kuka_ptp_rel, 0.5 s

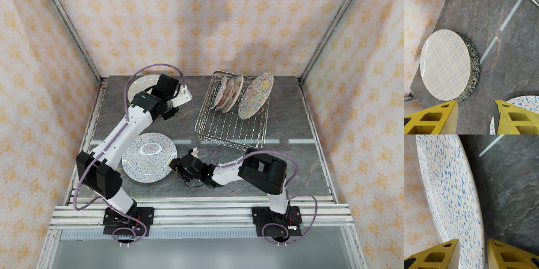R joints 65 112 49 29 4 93, 206 134 31, 40 73 -56, -28 -48 -83, 21. L joints -26 94 94 -53 -14 38, 391 136 249, 63 -6 -78, -69 -50 -53, 29. Camera -153 21 971, 49 -2 -87, -1 -100 2

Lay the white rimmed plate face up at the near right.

R: PTP_REL {A1 -3.98, A2 -19.84, A3 -0.69, A4 -23.12, A5 1.69, A6 -3.89}
R: GRIP(22.1)
L: GRIP(29.6)
